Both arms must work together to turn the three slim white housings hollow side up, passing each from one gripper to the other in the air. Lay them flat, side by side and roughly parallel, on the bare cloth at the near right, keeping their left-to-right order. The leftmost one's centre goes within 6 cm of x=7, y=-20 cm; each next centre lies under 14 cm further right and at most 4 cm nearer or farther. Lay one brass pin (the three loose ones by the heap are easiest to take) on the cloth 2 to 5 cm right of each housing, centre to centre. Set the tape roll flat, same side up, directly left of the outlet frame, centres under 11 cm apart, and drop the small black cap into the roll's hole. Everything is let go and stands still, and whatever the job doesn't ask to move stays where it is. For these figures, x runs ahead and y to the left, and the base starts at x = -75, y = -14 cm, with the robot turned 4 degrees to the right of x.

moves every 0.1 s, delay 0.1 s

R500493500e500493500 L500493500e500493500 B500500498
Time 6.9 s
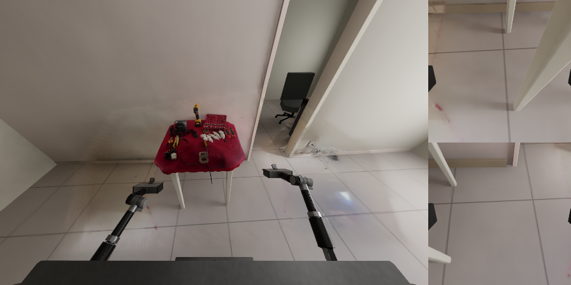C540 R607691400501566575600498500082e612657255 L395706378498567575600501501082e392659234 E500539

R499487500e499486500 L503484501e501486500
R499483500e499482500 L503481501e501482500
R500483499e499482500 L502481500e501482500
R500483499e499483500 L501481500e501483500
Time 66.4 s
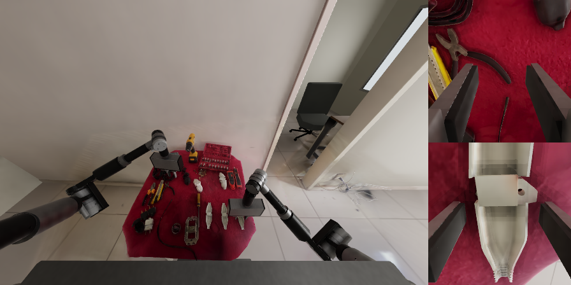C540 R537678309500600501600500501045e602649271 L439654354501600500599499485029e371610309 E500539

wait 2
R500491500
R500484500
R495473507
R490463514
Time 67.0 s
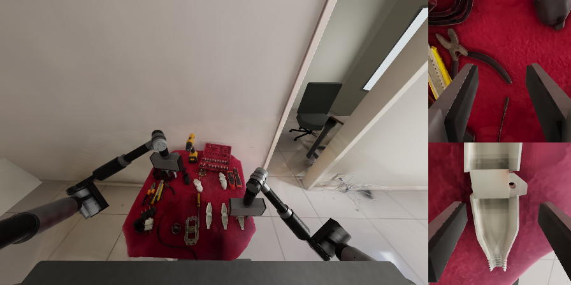C540 R538674309501600500600499501044e600648274 L439654355501600500599499484029e371610309 E500539

R476468532501498501484
R464476547502496501484
R461486552504492501495
R459495553506489502500
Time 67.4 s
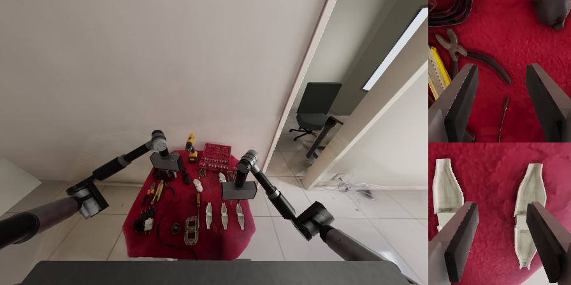C540 R526662324500600502600500506029e589639288 L439654354501600500599499484029e371610308 E500539

R460498553507489501500
R461498553506489501500
R460498553506488502500
R460498553506488501500
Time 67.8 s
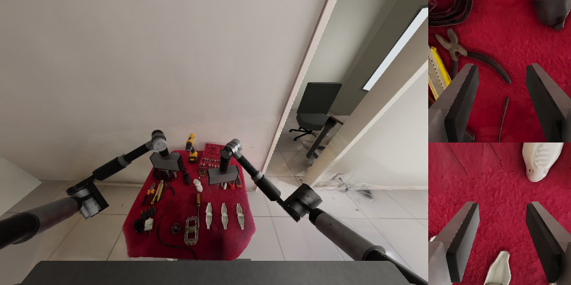C540 R511662345497599510598501521029e581629298 L439654354501600500599499484029e371610308 E500539

R460498552506488501500e467471514
R460498551506489501500e464470511
R468505542504491501500
R477512534503494501500
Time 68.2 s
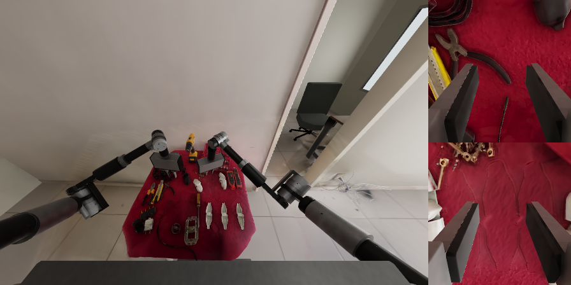C540 R492662370492598519591500541029e567616305 L439654354501600500599499484029e371610308 E500539

R488514521502497501500
R498514509
R500508503
Re495501497
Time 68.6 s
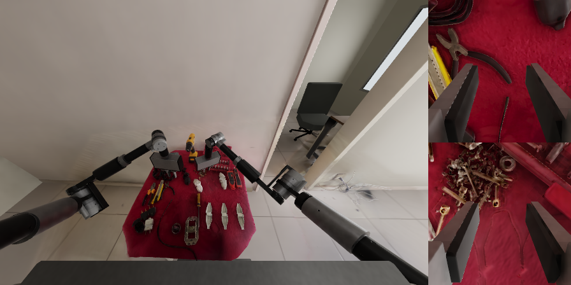C539 R488668379490597520590500544029e562611306 L439654354501600500599499484029e371610308 E500539

Re496501497
hold
hold
hold
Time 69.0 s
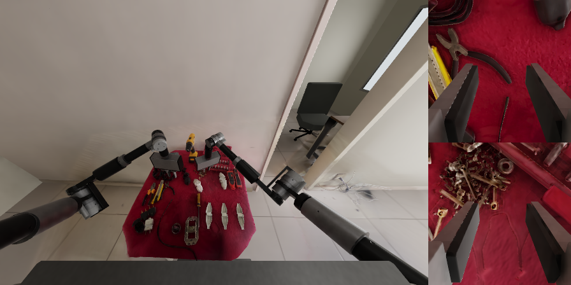C540 R488668379490597521590500544029e561611306 L439654354501600500599499484029e371610308 E500539

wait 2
R500503499499500499484
R500507498497500498484
R499511496495499497495
R499514495493499497500
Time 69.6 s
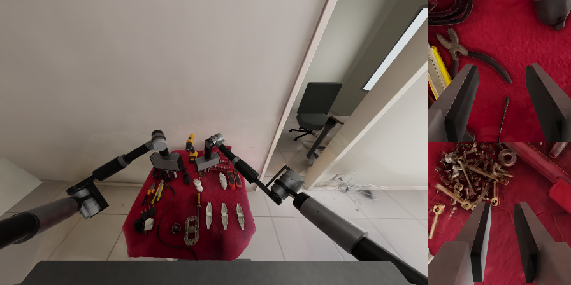C540 R488670378492598518590499544014e560611306 L439654354501600500599499484029e371610308 E500539

R499510496494500497500
R499506497496500498500
R499503499
hold
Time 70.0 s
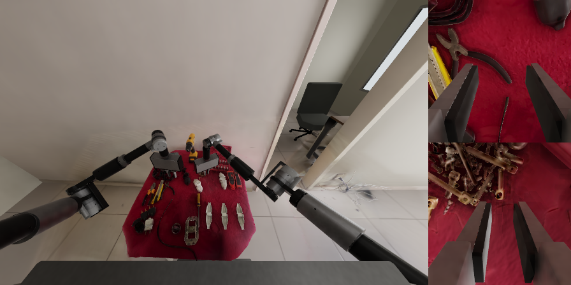C539 R488675376496599510589499545013e554605306 L439654354501600500599499484029e371610308 E500539

hold
hold
R499503501
R499507502
R500508501
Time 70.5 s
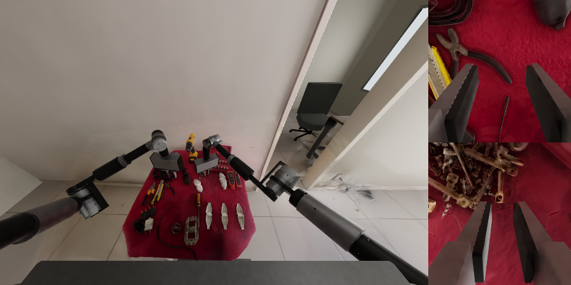C539 R487676377496599510589500545013e554604306 L439654354501600500599499484029e371610308 E500539

R500508500
R500505499
hold
hold
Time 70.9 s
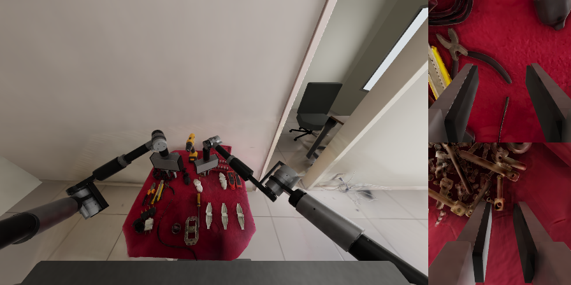C539 R487678377495599510589500545013e553604306 L439654354501600500599499484029e371610309 E500539

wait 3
R500501500
R500502500
R500503500
R500504500
R500500500
R500500500
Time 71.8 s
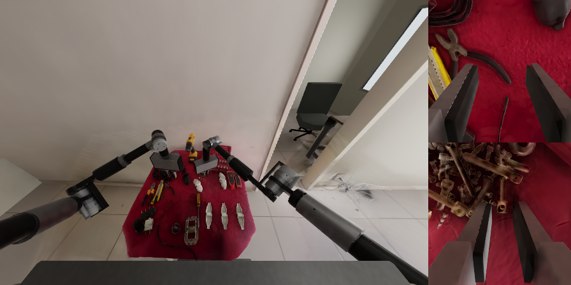C539 R487679377495599510589500545013e553604306 L439654354501600500599499484029e371610308 E500539

R500500500
hold
R501499500
R501498500
hold
